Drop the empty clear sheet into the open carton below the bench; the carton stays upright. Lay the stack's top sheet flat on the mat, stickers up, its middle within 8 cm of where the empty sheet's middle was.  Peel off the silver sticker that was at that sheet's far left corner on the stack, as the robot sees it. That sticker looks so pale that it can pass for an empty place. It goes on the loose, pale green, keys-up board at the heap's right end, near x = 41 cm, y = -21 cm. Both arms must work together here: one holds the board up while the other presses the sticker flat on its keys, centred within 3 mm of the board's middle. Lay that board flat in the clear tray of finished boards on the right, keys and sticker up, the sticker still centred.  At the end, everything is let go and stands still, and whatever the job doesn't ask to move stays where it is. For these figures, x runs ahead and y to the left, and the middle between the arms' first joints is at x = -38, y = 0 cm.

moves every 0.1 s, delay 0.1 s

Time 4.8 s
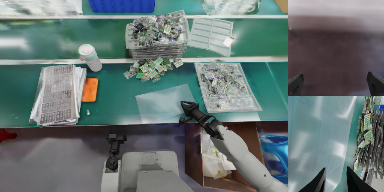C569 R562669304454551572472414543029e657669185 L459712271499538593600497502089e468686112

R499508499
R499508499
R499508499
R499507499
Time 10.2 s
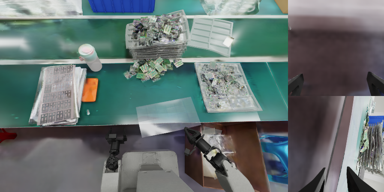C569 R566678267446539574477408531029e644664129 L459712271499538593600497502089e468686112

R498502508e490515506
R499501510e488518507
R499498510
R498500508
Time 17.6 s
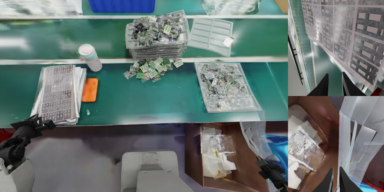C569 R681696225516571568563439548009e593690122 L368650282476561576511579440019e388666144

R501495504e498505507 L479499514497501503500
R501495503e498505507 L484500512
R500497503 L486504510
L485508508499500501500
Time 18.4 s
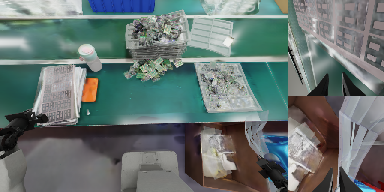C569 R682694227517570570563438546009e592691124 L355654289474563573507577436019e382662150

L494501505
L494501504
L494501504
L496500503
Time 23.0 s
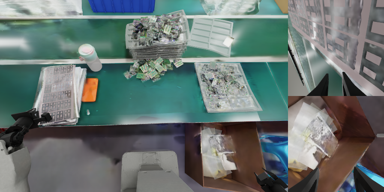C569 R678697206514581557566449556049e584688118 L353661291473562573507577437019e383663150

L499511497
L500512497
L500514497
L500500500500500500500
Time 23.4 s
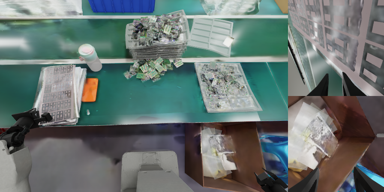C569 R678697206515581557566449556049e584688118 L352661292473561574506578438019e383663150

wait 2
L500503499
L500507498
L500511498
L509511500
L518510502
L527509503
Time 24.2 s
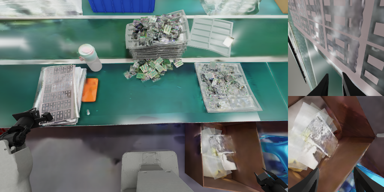C569 R678697206515581557566449556049e584688118 L352661292471560575506579439019e384663150

L533511504499502498500
L537511504498503498500
L536510503497502498500
L534510502497502498500
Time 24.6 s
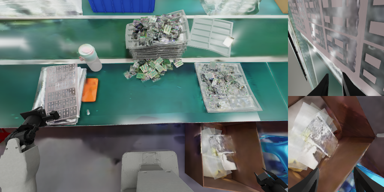C569 R678697206515581557566449556049e584688118 L361661294469558575506580440019e384664150

L532510502497503498500
L524510501498502498500
L518509500498502498500
L514509499498502498500
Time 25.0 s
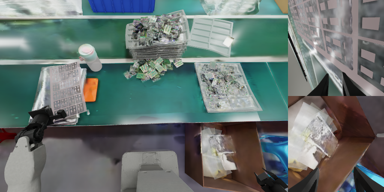C569 R678697206515581557566449556049e584688118 L369662296470559575505580440018e383664152

L511510499497502498500
L508501498497502498500
L506495498497501498500
L504491498498501498500
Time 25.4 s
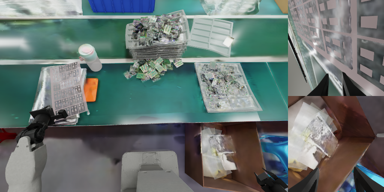C569 R678697206515581557566449556049e584688118 L370662295471560574506579439019e383664152

L501488500
L499489500
L498488501
L499489501
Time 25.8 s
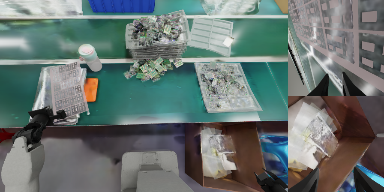C569 R678697206515581557566449556049e584688118 L371660295472562573507577437019e382663153

L500489501
L500489500
L500491500
L500494501
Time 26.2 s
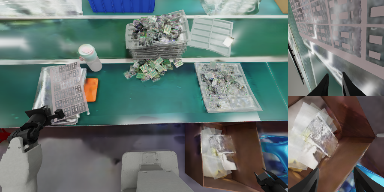C569 R678697206515581557566449556049e584688118 L370657294472562573507577437019e382662153

L501497501
L501497501
L500498501
L500498501
L500498500
hold
Le498496499
Le498496499
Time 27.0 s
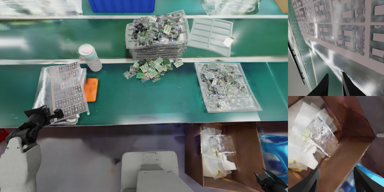C569 R678697206515581557566449556049e584688118 L370656295473562574507578437019e381662154

hold
hold
hold
L515500498502498500511
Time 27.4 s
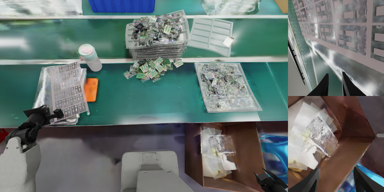C569 R678697206515581557566449556049e584688118 L370655295473562574506578437019e381661153

L530499496504496501511
L537499495505497501507
L536500493504497500500
L534499493505495501500
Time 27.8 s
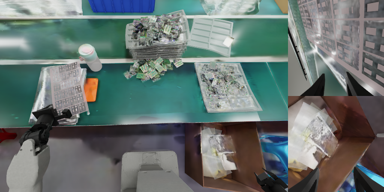C569 R678697206515581557566449556049e584688118 L381654294468557576508581442029e382662153

L533498494505496501500
L537499494504497501500
L535497495505496501500
L534496496505496501500
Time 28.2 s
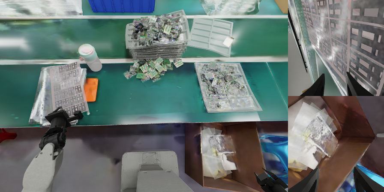C569 R678697206515581557566449556049e584688118 L394655291462552576511585448030e383664153

L535495496505496501500e507514514
L535493496505496502500e510518517
L535493496506496500500
L534496496506496500500
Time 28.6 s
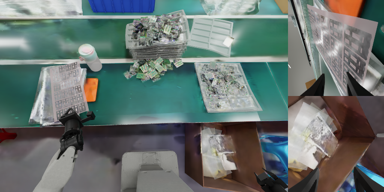C569 R678697206515581557566449556049e584688118 L408655289456547577512588454030e385668158

L534498496506496502500e529536517
L531498498505497500500e539544514
L521512499504497498500e546545499
L513523501503498498500
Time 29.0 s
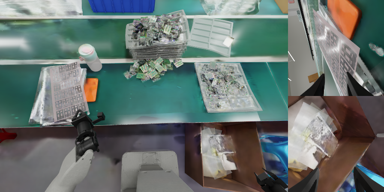C569 R678697206515581557566449556049e584688118 L420655288451540578512591460030e392676162

L504523500
L496518506e533523492
L492509511e538528497
L492508513e543530500
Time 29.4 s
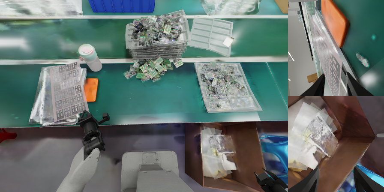C569 R678697206515581557566449556049e584688118 L422661289451539578512591461030e402685159

L496509509
L496504507
L495499507e528516504
L494499508e536521505
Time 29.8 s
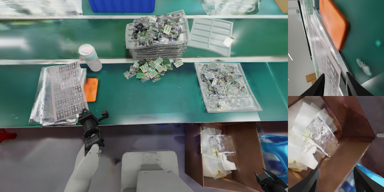C569 R678697206515581557566449556049e584688118 L420664292451540577513591461030e413693160

L496501508e539521506
L498504507
L496501507
L496499505e513507505
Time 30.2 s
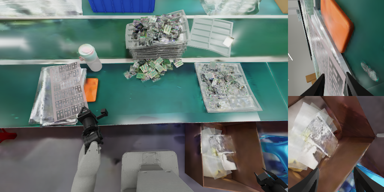C569 R678697206515581557566449556049e584688118 L419664294451540577514591461030e423698162

L498499503e514506503
hold
hold
hold
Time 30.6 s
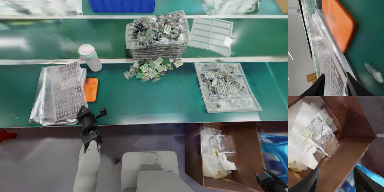C569 R678697206515581557566449556049e584688118 L417664295451540577514591462030e426700163

hold
L499500501500500500470
L500500501500500500470
L500500500500500500484
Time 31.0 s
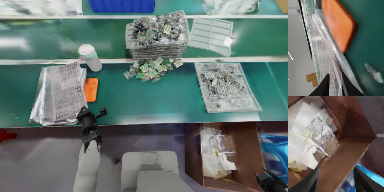C569 R678697206515581557566449556049e584688118 L417664295451540577514591462016e426700163

L500505499
L500503499
L500503499
L501504499
L501504499
L500503499
L500502499
L500502500
L500502500
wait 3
L500495500
L500489501
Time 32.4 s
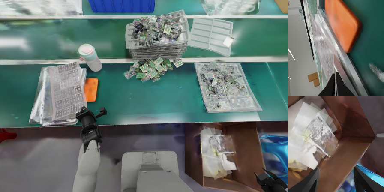C569 R678697206515581557566449556049e584688118 L417662296451539578513592463002e426700164

L499472503502500501499
L498455505505500502499e498501528
L497443507508501504499e496500535
L496434510511501506499
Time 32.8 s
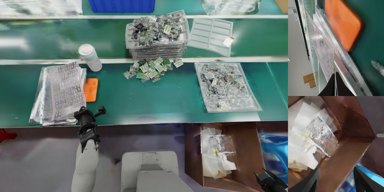C569 R678697206515581557566449556049e584688118 L417657296452543577516590460002e424699170

L497432509512500507499
L496429508513500507499
L496424508516500508499
L496422507517500509499
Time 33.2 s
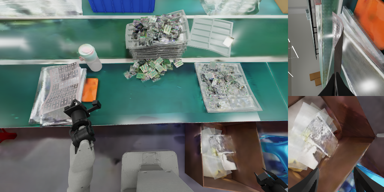C569 R678697206515581557566449556049e584688118 L416636299450532581513595470002e421698185

L498422507517500509499
L497421506517500509499
L497421505517499509499
L497421505517499509499
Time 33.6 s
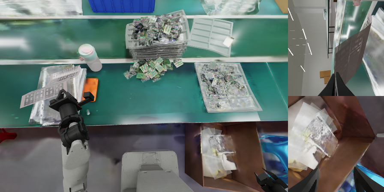C569 R678697206515581557566449556049e584688118 L415612302449515585507599487002e416693200

L499445502512499507499
L498470498507499505499
L500488497504499504499
L500490497503499504499
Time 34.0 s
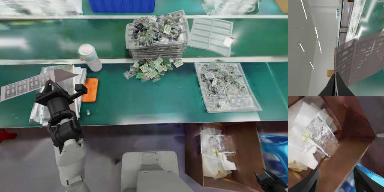C569 R678697206515581557566449556049e584688118 L414598304448504586503600497002e414689210

L500488497503500504499
L500488497504500504499
L500492498503499503499
L500495498
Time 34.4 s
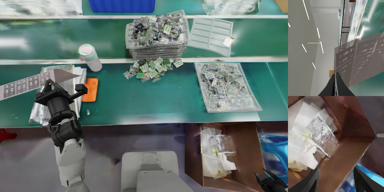C569 R678697206515581557566449556049e584688118 L414596304448501586501600499002e414689210

L500496498
L501498499
hold
hold
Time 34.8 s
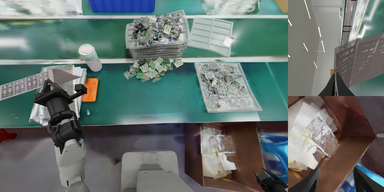C569 R678697206515581557566449556049e584688118 L414596304448500585500600500002e414689210

hold
R496492512502500503500 L513500497500508500499
R492484525505501506500 L525499494501515500499
R495484523505500504500 L520499494501512500499
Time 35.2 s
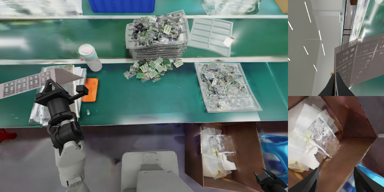C569 R676696207512581557568451555049e585688118 L418595303454500589500600500002e414689209

R496482525505500503500e517499502 L519502494500511500499
R493482527504501505500e520497500 L525501494500515499499
R494487519503500504500 L519500494501512499499
R495483521504499503500 L519501494501512500499
